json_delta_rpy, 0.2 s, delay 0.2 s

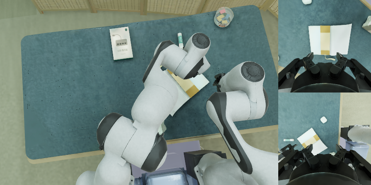R 330 -250 302, -2 1 -100, -100 3 2, 85. L 509 -162 165, 0 0 -100, -53 85 0, 85. Camera 172 109 1314, 20 -3 -98, -13 -99 0

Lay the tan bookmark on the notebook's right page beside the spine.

{}
